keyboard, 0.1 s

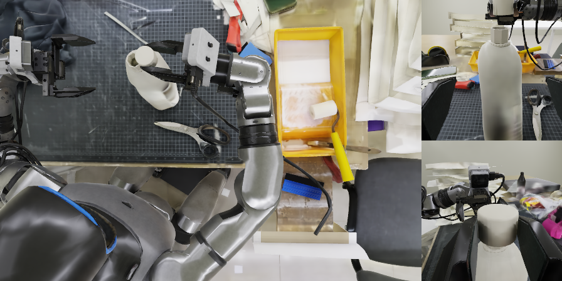R -123 444 137, -99 -8 15, 14 3 99, 30. L -252 501 142, 100 1 2, 2 -1 -100, 82. Camera 698, -5 100 0, 100 5 0

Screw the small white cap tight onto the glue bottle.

R> a5 x30
